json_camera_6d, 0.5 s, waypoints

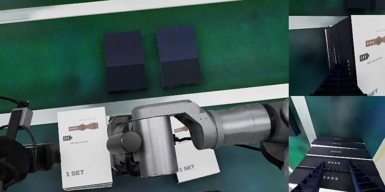R -80 123 950, -28 16 95, 11 99 -13, 58. L -202 135 945, 38 -3 92, 92 -10 -38, 0. Camera 1079, 0 -27 -96
{"right": {"position": [-0.080, 0.123, 0.950], "rotation": [0.954, -0.063, 0.293, 0.106, 0.985, -0.134], "gripper": 0.058}, "left": {"position": [-0.202, 0.135, 0.945], "rotation": [-0.107, -0.994, 0.008, 0.919, -0.102, -0.380], "gripper": 0.000}}

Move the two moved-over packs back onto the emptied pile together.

{"right": {"position": [-0.087, 0.118, 0.928], "rotation": [0.946, -0.062, 0.319, 0.110, 0.985, -0.134], "gripper": 0.057}, "left": {"position": [-0.196, 0.129, 0.925], "rotation": [-0.104, -0.995, 0.004, 0.913, -0.097, -0.396], "gripper": 0.000}}
